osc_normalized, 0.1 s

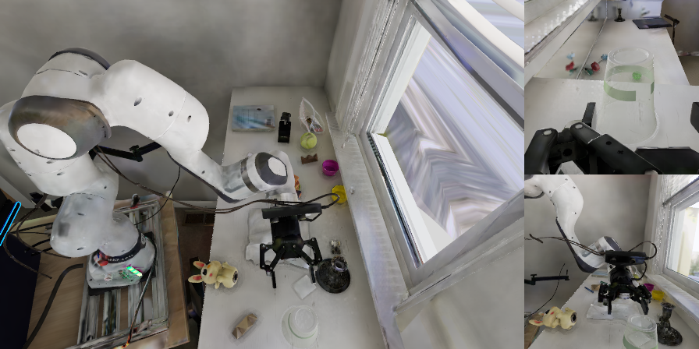R 438 -322 86, -18 -94 -28, -98 19 -1, 88. Camera 311 -471 720, 19 60 -77, 95 -31 0

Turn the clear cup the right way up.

[-0.001, 0.002, -0.002, -0.003, 0.007, 0.007, -1.00]
